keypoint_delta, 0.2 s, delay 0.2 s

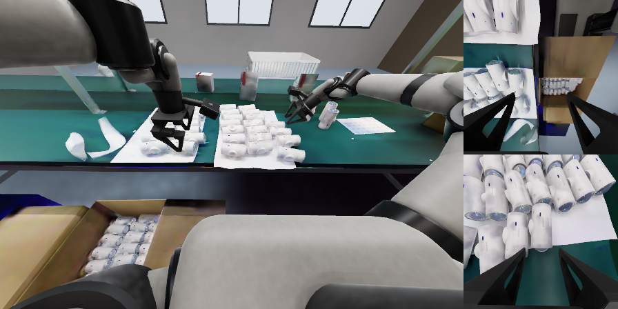R 271 320 542, -58 81 9, 14 -1 99, 57. L -137 237 293, -1 100 3, -1 3 -100, 89. Base. Camera 390, 1 72 69, 100 -2 0

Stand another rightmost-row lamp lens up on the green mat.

R480527503499499496501500505 L500500500500500500500500500 B500500500
